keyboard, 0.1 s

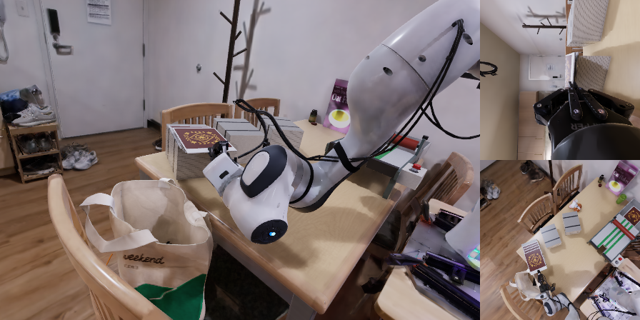R -34 298 666, -39 0 92, 1 100 1, 4. Camera 439, 7 42 90, 99 -15 0

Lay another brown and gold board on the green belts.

> x4
